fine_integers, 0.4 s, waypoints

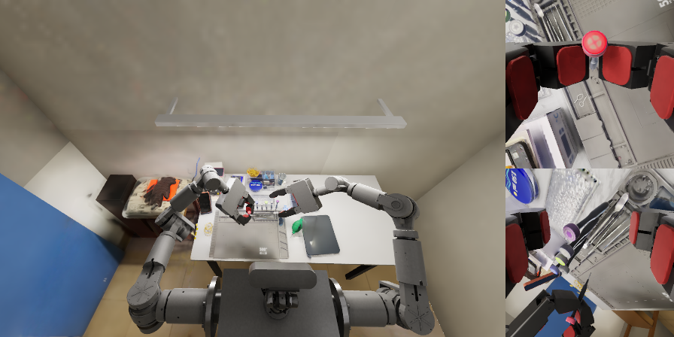R 559 -78 95, 18 60 -78, -76 -42 -49, 106. L 475 89 117, -3 -42 -91, -89 43 -17, 2. Camera -59 67 1219, 63 1 -78, 1 -100 0
55928,-7820,9507,-22037,11280,1612,10600,47465,8913,11660,14784,-24373,5126,181

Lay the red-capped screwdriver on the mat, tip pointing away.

55683,-7926,9300,-22080,11273,1654,10582,40552,13193,7671,4758,-30982,1798,0
